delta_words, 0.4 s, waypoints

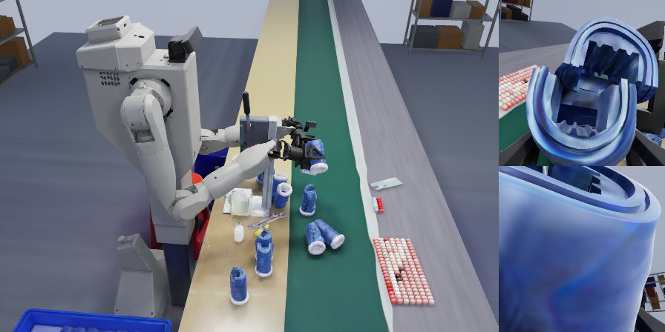R 296 1030 1551, 94 33 10, 34 -82 -46, 62. L 274 1046 1641, 35 11 -93, -87 -34 -36, 66. Camera 1381, 0 56 83, 100 0 0

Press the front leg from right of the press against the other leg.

R left 11 down 26 away 23 tipaway 1 ccw 3 tipleft 3 close 40 L down 1 away 1 tipaway 1 close 41
